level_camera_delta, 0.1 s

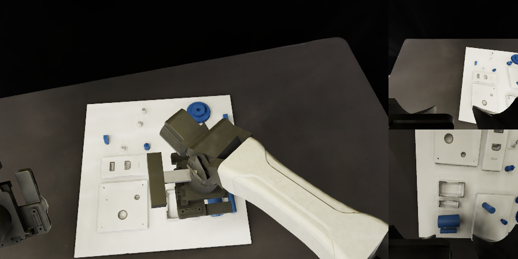R 42 661 195, -15 99 2, -14 -5 99, 74. L -291 545 121, -18 70 69, 97 1 24, 74. Camera 754, 0 89 45, 100 1 0

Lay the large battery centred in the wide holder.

R504520492495497495500 L500500500
